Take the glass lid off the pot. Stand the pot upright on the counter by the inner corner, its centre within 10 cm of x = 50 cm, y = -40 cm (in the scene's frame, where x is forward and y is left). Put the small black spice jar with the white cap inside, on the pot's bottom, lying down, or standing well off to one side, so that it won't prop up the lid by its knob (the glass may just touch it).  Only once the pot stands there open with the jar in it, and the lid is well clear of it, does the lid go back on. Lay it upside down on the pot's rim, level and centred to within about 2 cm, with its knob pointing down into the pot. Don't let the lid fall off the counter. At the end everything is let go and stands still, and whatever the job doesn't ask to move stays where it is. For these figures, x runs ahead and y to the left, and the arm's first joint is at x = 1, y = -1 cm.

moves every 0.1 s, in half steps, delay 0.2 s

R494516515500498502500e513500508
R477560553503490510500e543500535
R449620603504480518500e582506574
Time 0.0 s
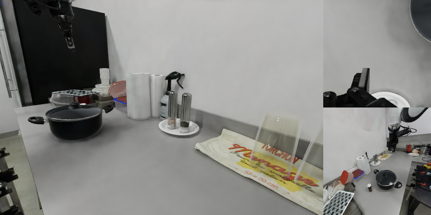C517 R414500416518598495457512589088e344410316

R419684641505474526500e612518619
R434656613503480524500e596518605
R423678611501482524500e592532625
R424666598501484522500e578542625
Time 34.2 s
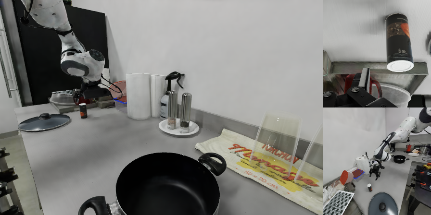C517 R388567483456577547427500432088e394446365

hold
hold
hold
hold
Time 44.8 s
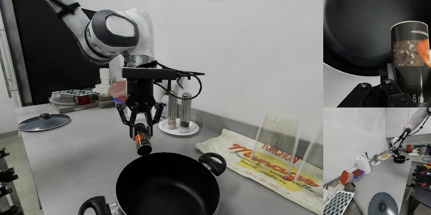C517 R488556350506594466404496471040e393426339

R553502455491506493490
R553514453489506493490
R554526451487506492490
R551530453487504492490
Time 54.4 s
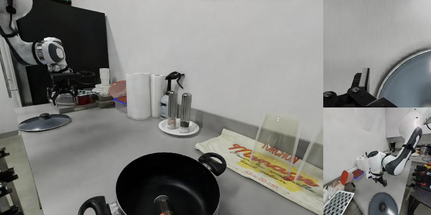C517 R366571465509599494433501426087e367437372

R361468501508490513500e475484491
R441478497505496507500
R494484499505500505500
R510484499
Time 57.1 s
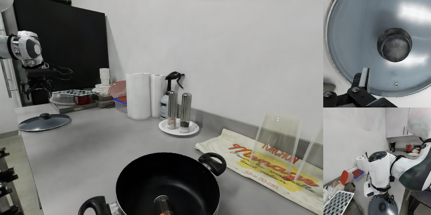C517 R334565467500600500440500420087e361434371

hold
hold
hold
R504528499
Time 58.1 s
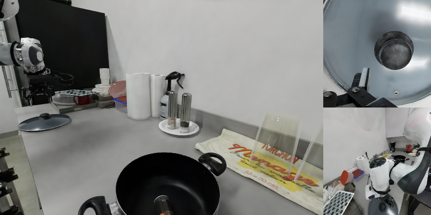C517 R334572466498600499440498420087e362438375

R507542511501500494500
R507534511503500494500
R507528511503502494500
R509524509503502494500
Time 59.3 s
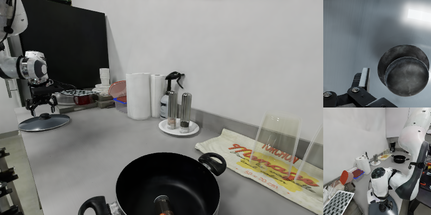C517 R335588467497600499440497420087e363447381

R509502505503500492460
R508502503501500494460
R508502503501502494460
R508500503501502494460
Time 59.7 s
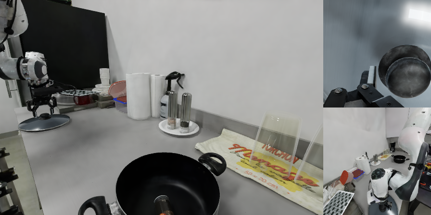C517 R335589467497600499441498420070e363448382

R504500501501500496460
R502500500502500498460
R502500500500500498460
R502500500500500500460
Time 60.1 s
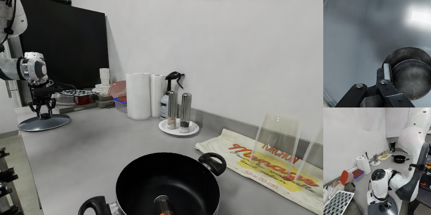C517 R336589468499600500440499420047e362448382

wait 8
R503482496
R503466492
R502462471
R504460449
R503460427
R501462413
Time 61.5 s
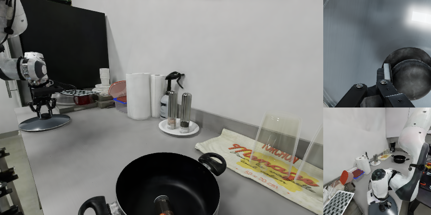C517 R336589467500600499440499420047e362447382

R500464405
R500464401
R502464401
R504466401
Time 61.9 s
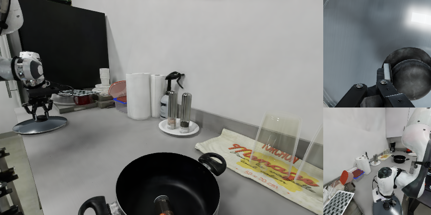C517 R337588457499600498440498420047e362443378

R503474427
R504482451
R503484475
R500488488
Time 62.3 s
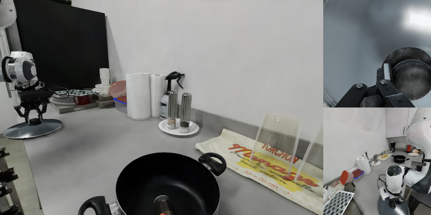C517 R337588446499600498440498420047e362438374

R499490492
R497492492
R497496492
R495498493
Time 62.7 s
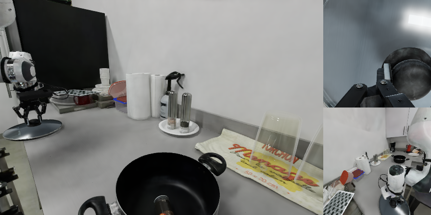C517 R337589444499600499440499420047e362437373

R495498491502500500523
R495498491502500500523
R495498491502500500523
R493496491500500500517
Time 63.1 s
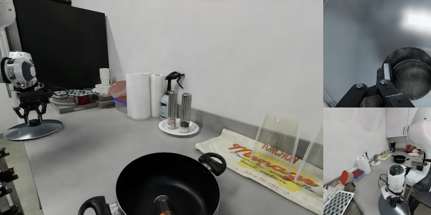C517 R338589444500600499440499420050e362437373

R493496491500500500508
R493496493
R495494495
R498494496
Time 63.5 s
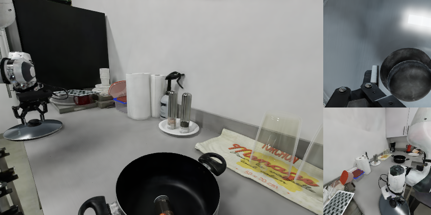C517 R338589444500600500440500420070e362437373

R502494498
R502494498
hold
hold
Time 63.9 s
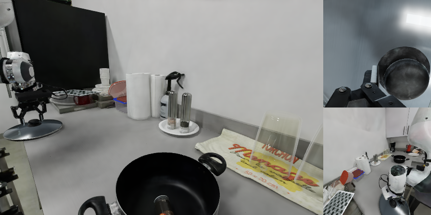C517 R337589443500600500440500420070e361437373

R500458500
R500418500
R500376498
R503346494
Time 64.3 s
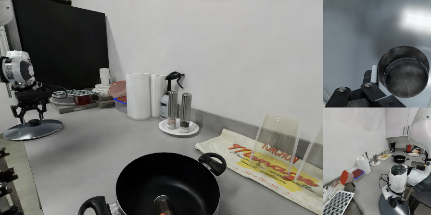C517 R337587444500600501440501420070e361435371

R506380487
R506424483
R503470479494496501500
R500500482494496503500
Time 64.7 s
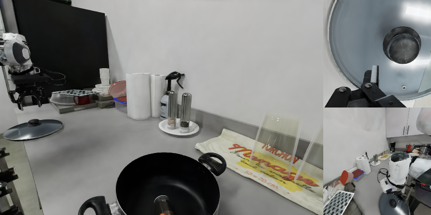C517 R337568446501600502439502421070e360426362

R497508488495498505500
R497508494495498505500
R496504499497498504500
R496504502
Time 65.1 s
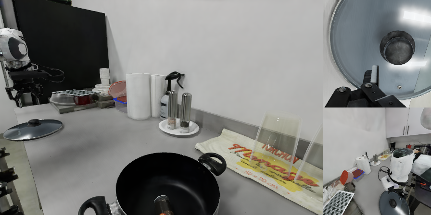C517 R337566443502600502439503421070e359423358

R495504505
R497504504
R497502504
R499500506
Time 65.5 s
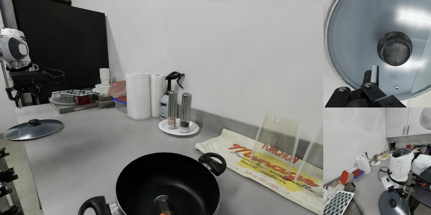C517 R337566443500600500440500420070e360423358

R499500506
R501500504
hold
hold
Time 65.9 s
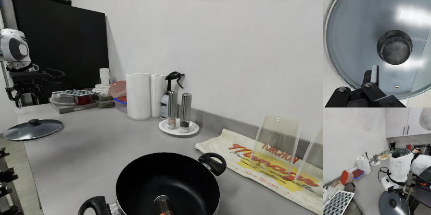C517 R337566443500600500440500420070e360424359

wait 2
R499492490511492493500
R497486480524486485500
R496480470537482477500
R494472456543482472500
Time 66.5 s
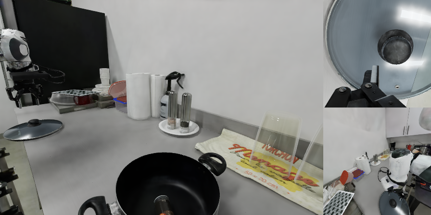C517 R337567444501600502441502419070e360424358

R487468447545486470500
R479464444545492472500
R467466446543500474500
R459472447541508477500
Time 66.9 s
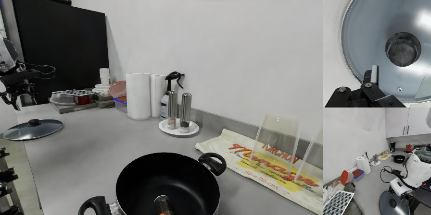C517 R336566441514597520452525416070e354421355

R449480450541518477500
R446486452539526475500
R440490453539530475500
R438494453539530475500
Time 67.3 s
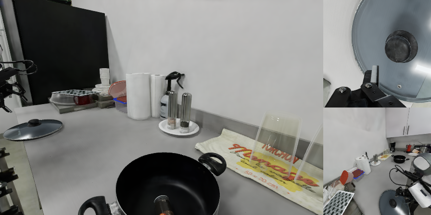C517 R331565435529588537455547424070e347418350

R438500453539530475500
R440508455537532475500
R442524459535530475500
R441536465535530475500
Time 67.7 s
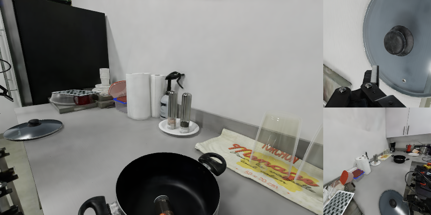C517 R322563429548574547453567442070e337419350

R444560475535526473500
R449582480534524469500
R458602487532518470500
R465614492528512470500
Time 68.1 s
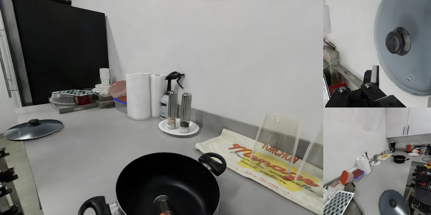C517 R315565424564557551458582462070e326426356

R474610499525508475500
R483598506521506477500
R487580512520504481500
R488562516518502486500
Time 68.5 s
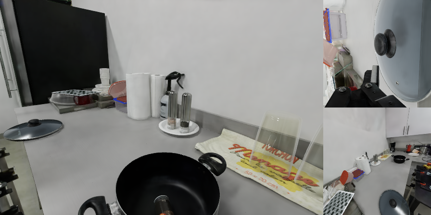C517 R310579421574540553469591474070e311443367

R488548514517500488500
R490536513515498490500
R489528511513498492500
R491524509511498495500
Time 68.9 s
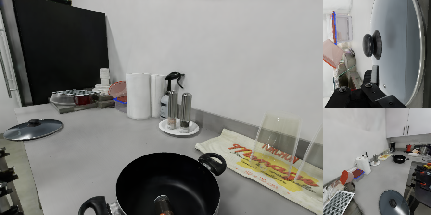C517 R309587421578532554476595480070e303456371

R491520509511498495500
R493520507511498495500
R493520507511496495500
R495516505510496497500
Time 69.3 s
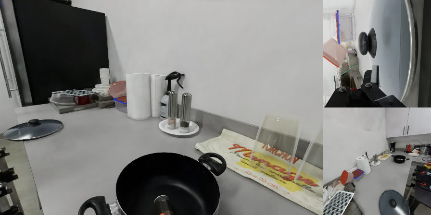C517 R308592422580526554480596483070e299463371

R495510505508496499500
R497502506508496499500
R497498506508498501500
R497496506508498501500
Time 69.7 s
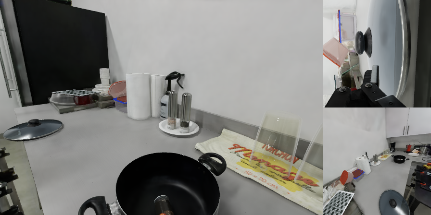C517 R308594421580524555482597484070e298467371

R497498506506496501500
R497498504506496499500
hold
hold
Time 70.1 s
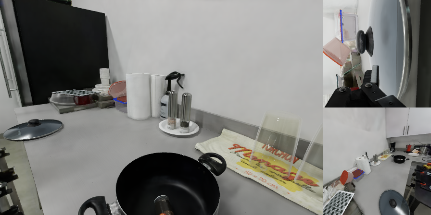C517 R307594422580523556482597486070e297467371

hold
hold
hold
hold
